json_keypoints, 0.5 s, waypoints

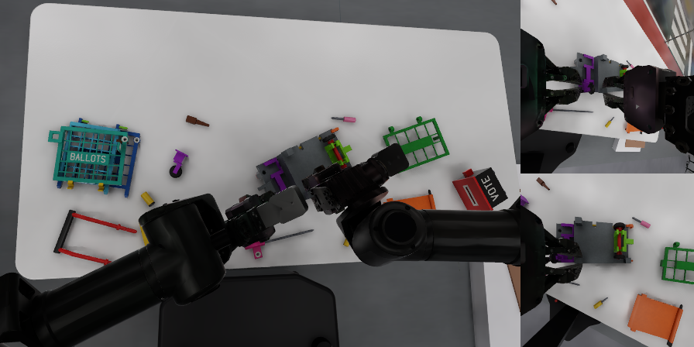R 381 -63 54, 4 -4 -100, -90 -44 -2, 16. L 359 15 52, 27 -54 -80, -90 -43 -1, 7. Camera 300 194 843, 15 -18 -97, -3 -98 18
{"right": {"points": [375.8, -57.9, 174.1, 397.0, -55.3, 54.6, 364.6, -71.2, 54.0]}, "left": {"points": [326.6, 79.6, 147.7, 346.9, 8.7, 52.1, 371.1, 20.4, 52.4]}}

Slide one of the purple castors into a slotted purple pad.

{"right": {"points": [376.7, -58.0, 173.9, 389.6, -59.2, 54.1, 371.6, -67.9, 54.0]}, "left": {"points": [333.5, 65.6, 144.6, 354.4, -5.0, 48.9, 377.8, 6.3, 49.2]}}
